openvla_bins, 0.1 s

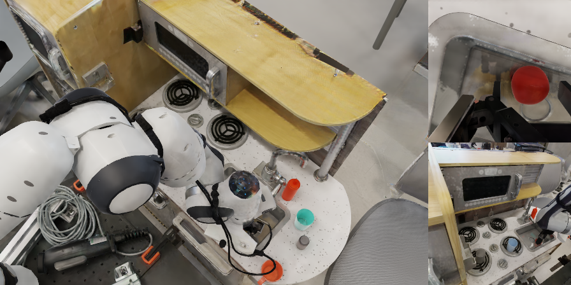R 70 249 1221, 0 47 88, -90 -38 20, 67. Camera 1149, 0 -48 -88

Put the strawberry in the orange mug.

129 128 129 128 129 127 195
